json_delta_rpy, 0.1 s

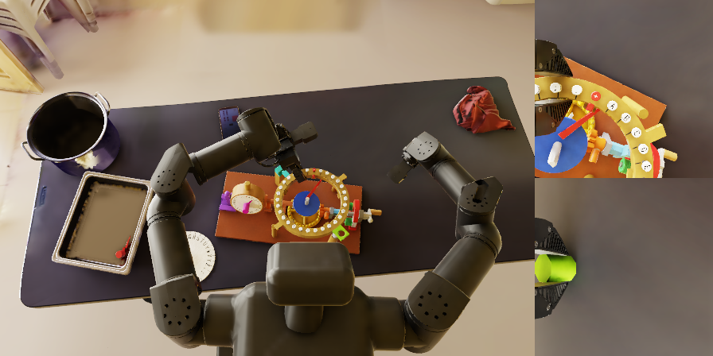R 599 -476 22, 33 -38 -86, 77 64 0, 31. L 475 -29 143, -4 -33 -94, -95 -28 14, 27. Camera -47 52 1351, 39 2 -92, 1 -100 -2

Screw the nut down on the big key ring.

{"right": {"grip": 0.00}, "left": {"position": {"x": 0.5, "y": 0.2, "z": -1.4}, "rotation": {"roll": 0.1, "pitch": -0.1, "yaw": 0.0}, "grip": 0.00}}
